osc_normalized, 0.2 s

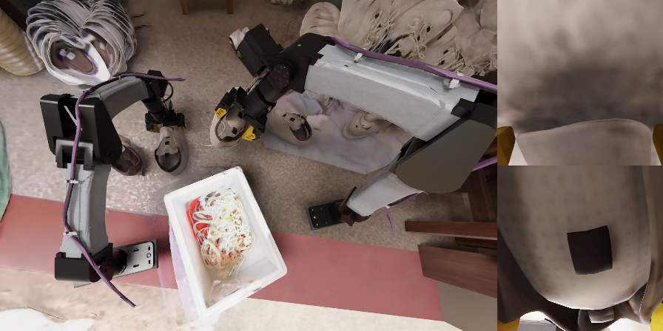R 302 -35 264, -1 55 -84, -54 -71 -46, 80. L 475 214 18, -4 0 -100, -2 -100 0, 92. Camera 52 11 669, 29 -15 -95, -20 -98 10

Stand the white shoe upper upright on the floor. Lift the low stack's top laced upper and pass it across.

[0.000, 0.003, 0.000, -0.002, -0.003, -0.004, -0.58, 0.000, 0.003, -0.001, 0.000, 0.000, 0.000, -1.00]
